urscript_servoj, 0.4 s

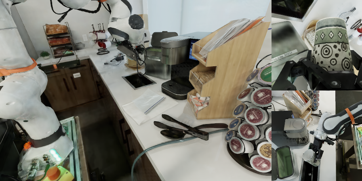R joints -11 2 30 -124 78 139 -69, 582 312 552, 30 79 -54, -58 59 56, 79. Camera 199 -551 762, 34 80 -49, 90 -43 -10
servoj([-0.1973, 0.0431, 0.5287, -2.1563, 1.3612, 2.4312, -1.1962])
rq_move(26)

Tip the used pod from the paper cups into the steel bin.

servoj([-0.1290, 0.2939, 0.5276, -1.8155, 1.1420, 2.3455, -0.6919])
rq_move(27)
